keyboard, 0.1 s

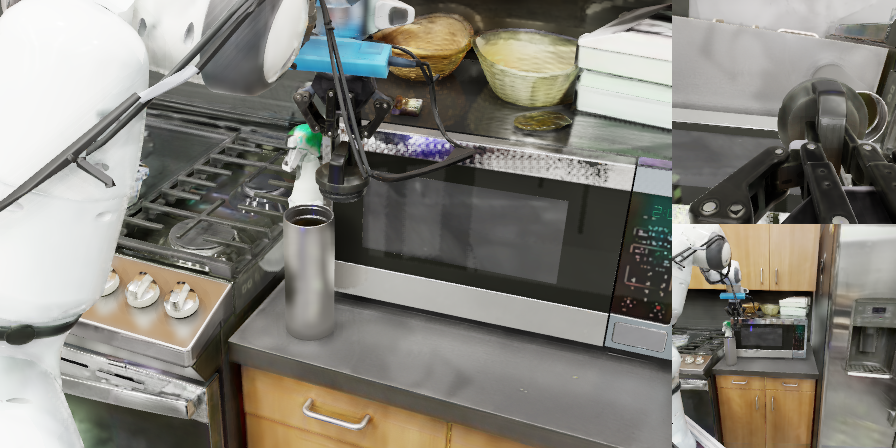R 10 465 1060, 0 100 1, -96 0 28, 19. Camera 780, 0 47 88, 100 0 0

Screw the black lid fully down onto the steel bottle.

> a8 f1 w5 x19
